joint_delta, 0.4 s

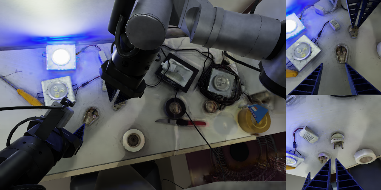R joints -60 -37 65 -93 -83 76 13, 252 -29 59, -27 22 -94, -66 -75 1, 12. L joints 17 42 -40 -137 4 50 80, 213 86 50, 49 -44 -75, -67 -75 0, 54. Camera 135 6 623, 20 -20 -96, -17 -97 17

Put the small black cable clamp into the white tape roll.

R461557548441603515660499 L510628589439613490473501
